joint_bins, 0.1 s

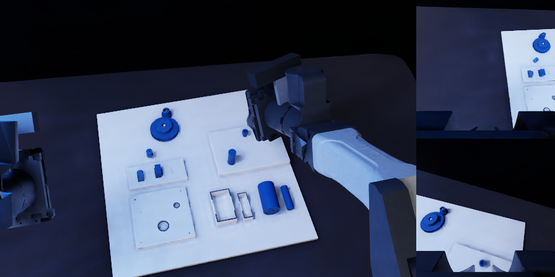R joints 4 113 76 5 -16 -9, 530 -174 96, 79 32 -52, 37 -93 -2, 24. L joints -9 81 73 -43 -6 -7, 346 210 190, 63 1 -78, 2 -100 0, 23. Camera -3 3 823, 57 -9 -82, -15 -99 0

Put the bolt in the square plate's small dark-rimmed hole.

128 129 128 128 128 128 82 128 128 128 128 128 128 78
